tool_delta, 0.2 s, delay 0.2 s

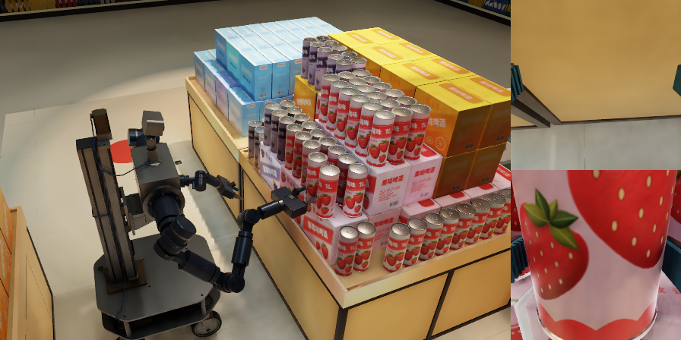R 246 1199 1574, 85 0 53, 53 0 -85, 76. L -97 1670 2178, 72 65 25, 34 -1 -94, 92. Base. Camera 1241, 0 56 83, 100 0 0

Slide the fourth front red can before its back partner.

R501487522511500501488 L500500500500500500500 B500500500
